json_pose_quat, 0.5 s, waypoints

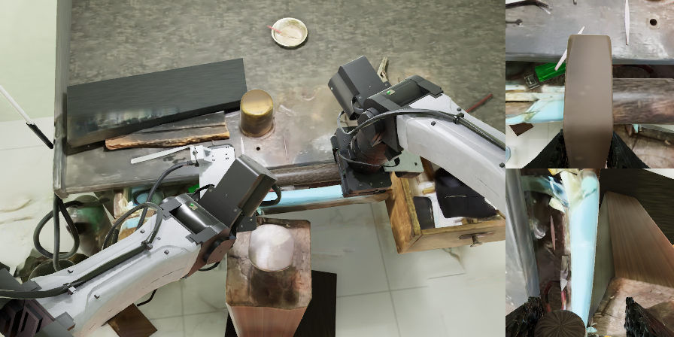R 343 -149 50, 6 13 -99, -100 -4 -6, 54. L 328 55 51, 54 -5 -84, -1 -100 5, 26. Camera 25 30 836, 41 -3 -91, -11 -99 -1
{"right": {"position": [0.343, -0.149, 0.050], "rotation": [0.067, -0.722, 0.688, 0.024], "gripper": 0.054}, "left": {"position": [0.328, 0.055, 0.051], "rotation": [0.025, 0.958, 0.000, 0.284], "gripper": 0.026}}

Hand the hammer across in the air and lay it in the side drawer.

{"right": {"position": [0.345, -0.139, 0.078], "rotation": [0.100, -0.724, 0.682, 0.036]}, "left": {"position": [0.325, -0.005, 0.055], "rotation": [-0.015, 0.956, 0.024, 0.293], "gripper": 0.000}}
